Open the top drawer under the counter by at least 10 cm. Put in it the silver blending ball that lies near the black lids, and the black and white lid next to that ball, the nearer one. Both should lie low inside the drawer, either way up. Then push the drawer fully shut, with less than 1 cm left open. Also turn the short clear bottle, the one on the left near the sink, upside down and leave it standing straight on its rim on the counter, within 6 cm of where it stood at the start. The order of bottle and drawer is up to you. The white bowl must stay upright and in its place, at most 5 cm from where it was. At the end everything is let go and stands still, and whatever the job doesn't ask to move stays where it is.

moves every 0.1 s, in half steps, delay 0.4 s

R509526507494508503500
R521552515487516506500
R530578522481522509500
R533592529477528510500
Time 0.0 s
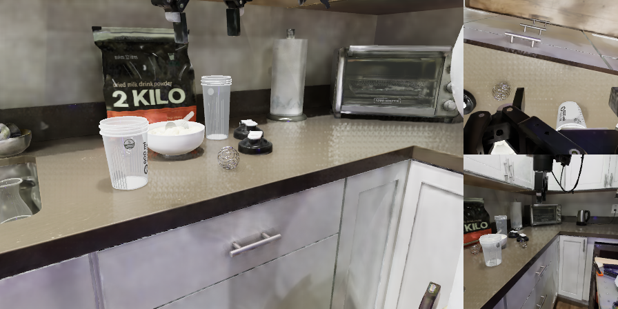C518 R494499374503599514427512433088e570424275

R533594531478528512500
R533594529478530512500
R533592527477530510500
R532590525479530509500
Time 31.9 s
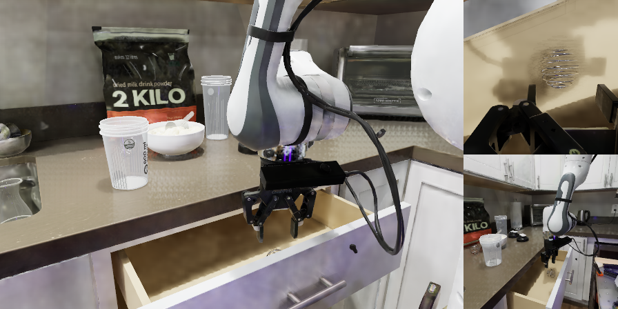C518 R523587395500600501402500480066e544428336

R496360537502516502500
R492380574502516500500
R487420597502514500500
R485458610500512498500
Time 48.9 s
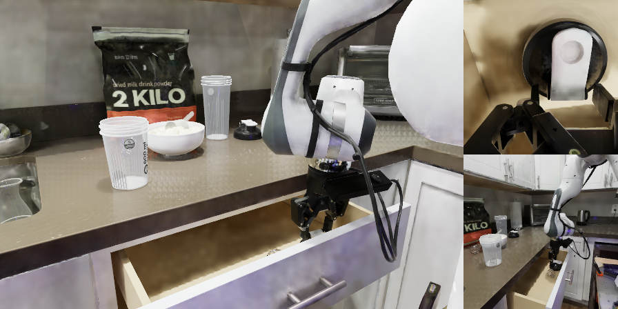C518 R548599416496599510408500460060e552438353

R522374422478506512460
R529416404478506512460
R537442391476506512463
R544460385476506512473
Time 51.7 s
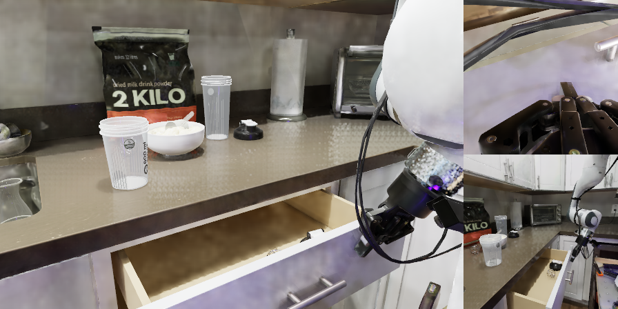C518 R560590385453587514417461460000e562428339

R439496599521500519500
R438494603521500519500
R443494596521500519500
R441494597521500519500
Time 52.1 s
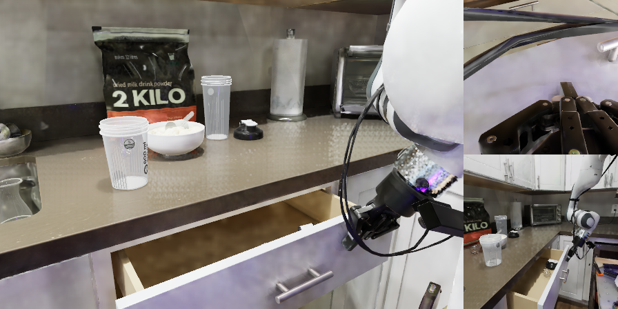C518 R556591392450584520418461457000e562430342

R444492594519500517500
R449492585517500518500
R454492576514500514500
R460492567510500511500
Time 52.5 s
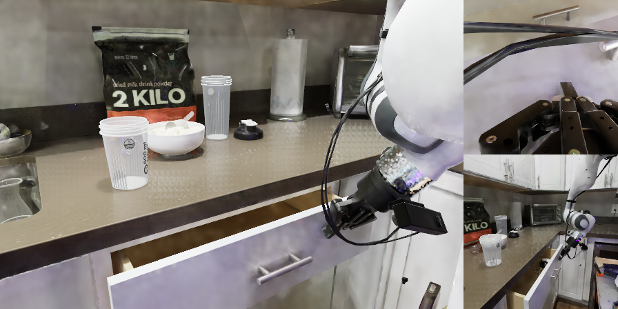C518 R549591403445579528421461453000e562433347

R465494558507500507500
R473494545505500505500
R474494539503500506500
R475496534
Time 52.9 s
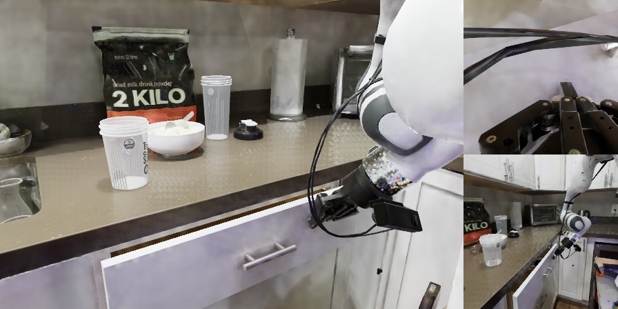C518 R543591412441574533423460450000e561436351

R477496534
R475496534
R475496536
R475496536
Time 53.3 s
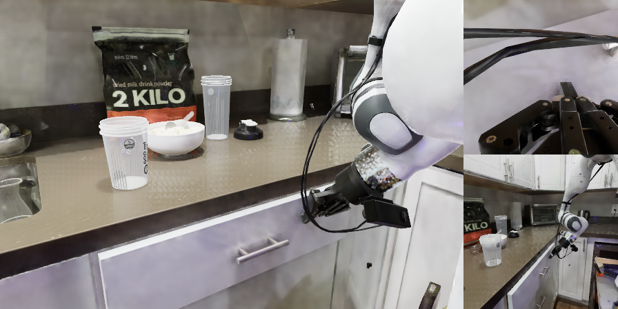C518 R541591417440572534424460449000e561437353

R479496532
R480496528
R483496521
R485496519497504505500
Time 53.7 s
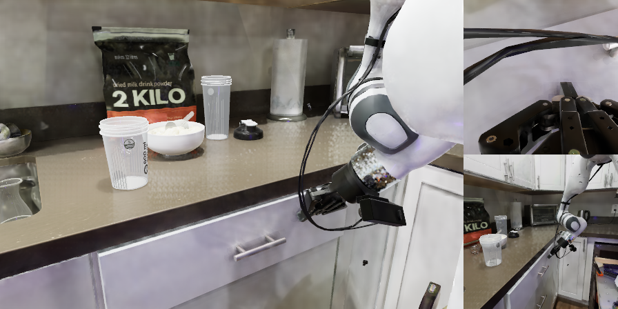C518 R539591419440572534424461448000e561438353

R486496516497504505500
R486496516497504505500
R486496516
R488496514
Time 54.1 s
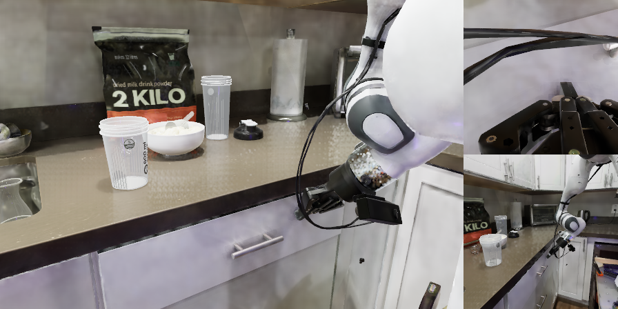C518 R538591420439572534424461447000e560438354

R491496509
R495496505
R495496505
R495496505
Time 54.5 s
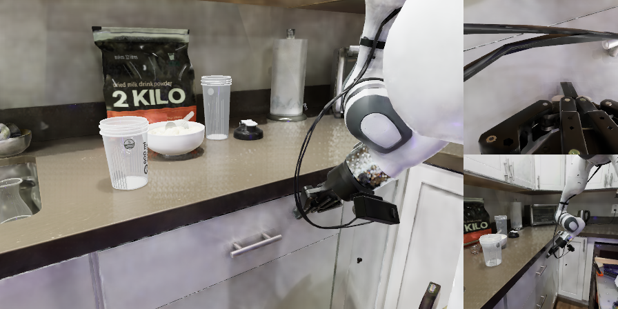C518 R538591422439571534424459449000e560438354

R495496505
R495496505
R495496505
R495496505
R495496505
R495496505
R495496505
R495486483499486492500
R496476460494474485500
R496466436490462475500
R499458415487458470500
R504454400486456466500
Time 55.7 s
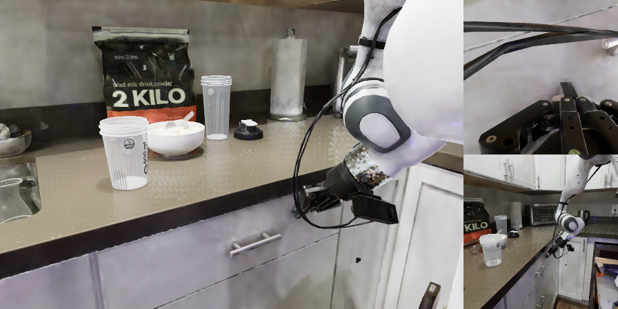C518 R537591422439571534424459450000e560438354

R510452387486456464500
R510452385488458461500
R508452385488460461500
R503452390490460461500
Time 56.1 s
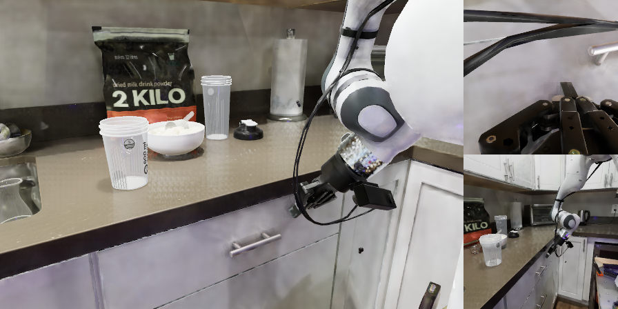C518 R535588418441578521430464439000e557436351

R499452393489460459500
R496454401493462459500
R493456408495462458500
R493460416499464458500
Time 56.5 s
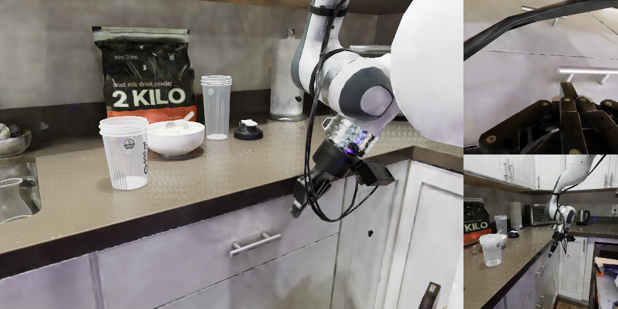C518 R533583408453588504439471426000e553429341

R492464422503464457500
R491466431507464458540
R488468435510464460540
R488470441512462460540
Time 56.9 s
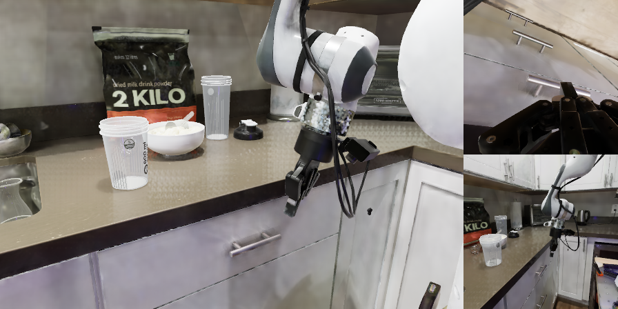C518 R529577398472596492450478416000e550424331

R489472447514462461540
R492476451514462463540
R495476454514462463540
R499476458516462463540
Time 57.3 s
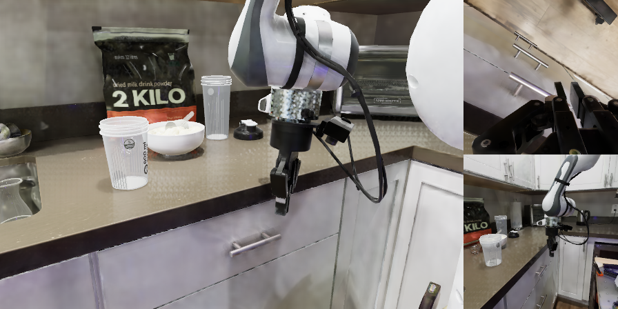C518 R523572392497600492465491407022e549422322

R502476461518462461538
R506476465518460463529
R509476466520460462519
R510476472522460462510
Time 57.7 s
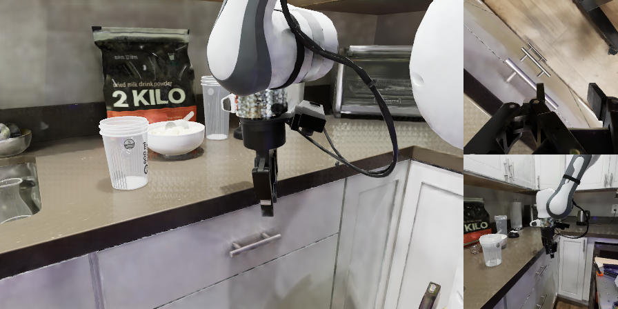C518 R518569389512599500481502402054e547421317

R512476474524460462500
R513476478524462462500
R513476480525462464500
R512476484527460463500
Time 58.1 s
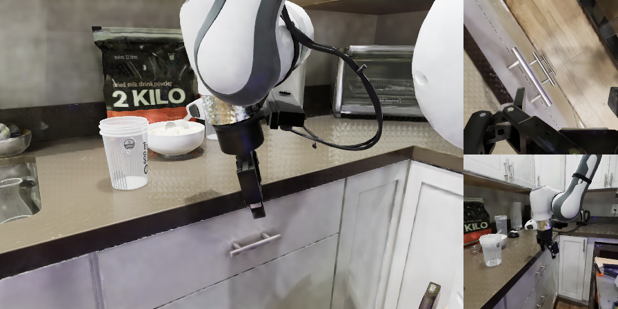C518 R513567386527595513502514401087e546420314

R510474488528460463500
R511474490528460463500
R509476491528460463500
R507478491528460463500
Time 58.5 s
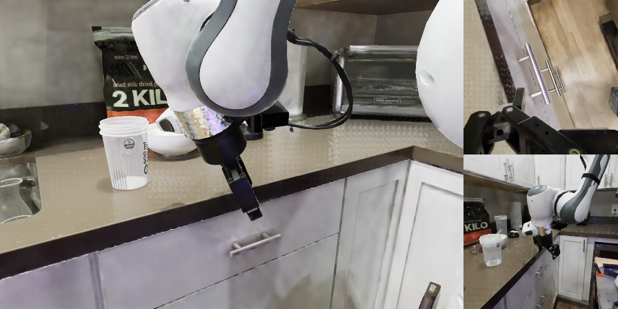C518 R509564384538587532526524406088e544420311

R503482493527460465500
R497484494527458465500
R493484497525458468500
R489486498525456468500
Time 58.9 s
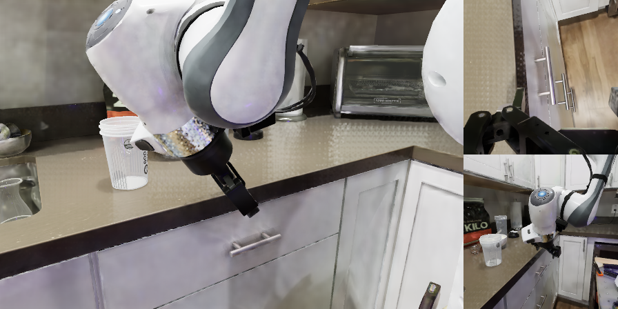C518 R506561383542576550545530416088e542420309

R484486501525456470500
R480488501526454472500
R474488504526454474500
R470490505526452474500
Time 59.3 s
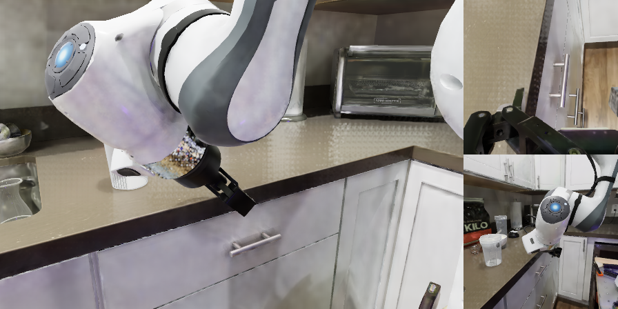C518 R501558383539563567565532432088e539421309

R466490505526452475500
R463492508529452477500
R461494508529452477500
R457496509529452479500
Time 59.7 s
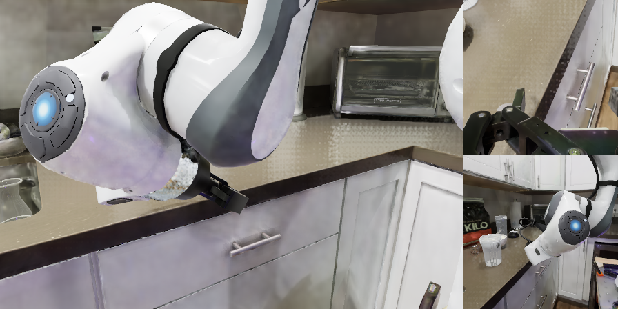C518 R493555383527548583584530455088e536422311

R455498507529452479500
R451498508529454479500
R451500508529454479500
R447502511529454479500
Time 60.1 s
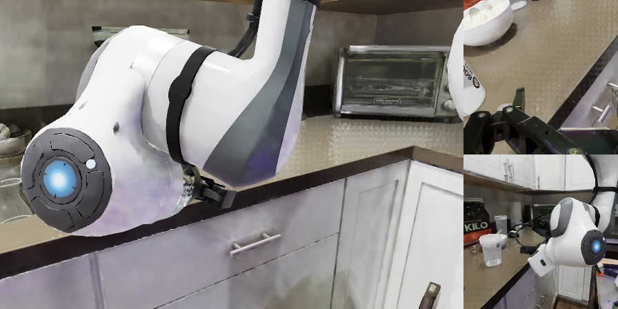C518 R485553385512536592593527477088e532423315

R445502513531454479500
R449504512529458479500
R455506511527462479500
R461506508523468480500
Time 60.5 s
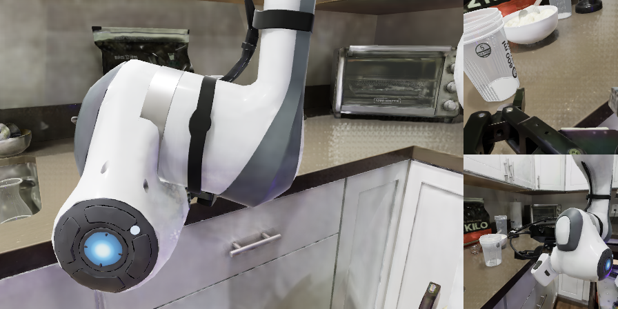C518 R475552386493523597598521502088e527427320

R477506506518478483500
R481504505516482485500
R485502505516482485500
R485502505514482486500
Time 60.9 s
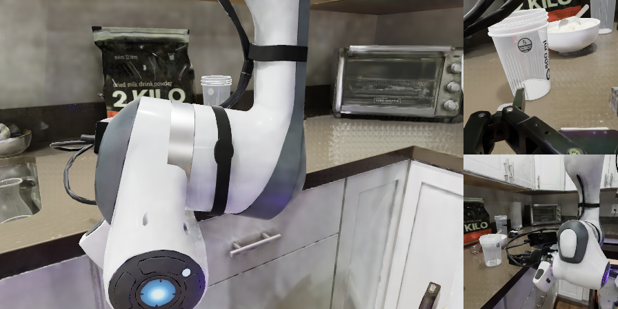C518 R465551388474510596596514524088e522431327

R488504504514484486500
R490504504514486488500
R490504502514486488500
R490504502512486488500
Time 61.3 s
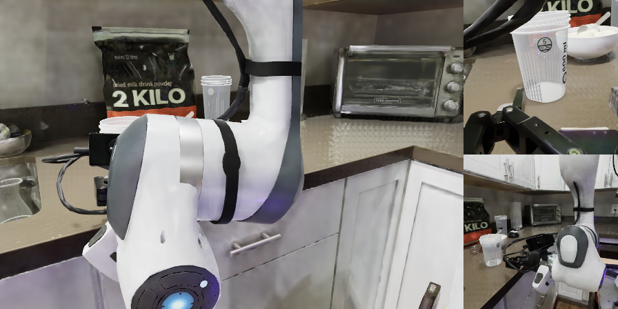C518 R460551389465505594594509534088e519433330

R496506501510488488500
R502504500508492489500
R506504497507494491500
R508504497507496491500
